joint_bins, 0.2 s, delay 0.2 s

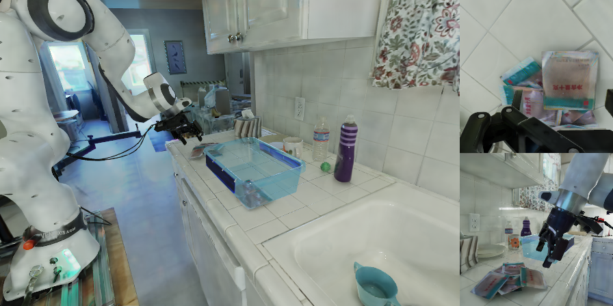R joints -22 10 49 -134 -46 155 26, 527 260 88, 40 -2 -92, -57 77 -27, 88. Camera 156 -695 438, 47 79 -38, 84 -53 -7

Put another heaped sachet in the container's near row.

133 131 125 130 119 127 135 255
